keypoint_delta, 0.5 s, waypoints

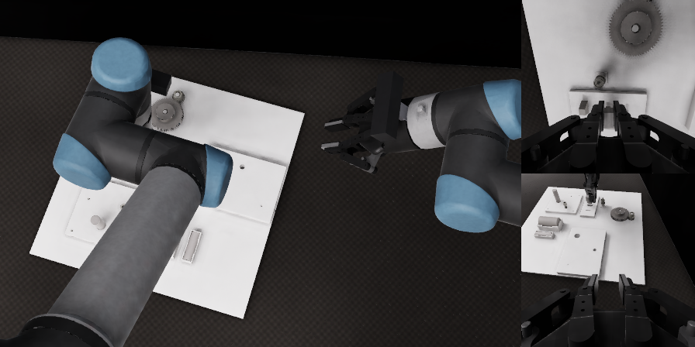R 118 962 344, -69 71 12, 17 0 99, 27. L -224 1055 355, -15 99 -8, 95 12 -29, 11. Camera 1111, 0 96 28, 100 0 0

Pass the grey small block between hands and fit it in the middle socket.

R500501500498499495499499504 L498502500489499503511502496
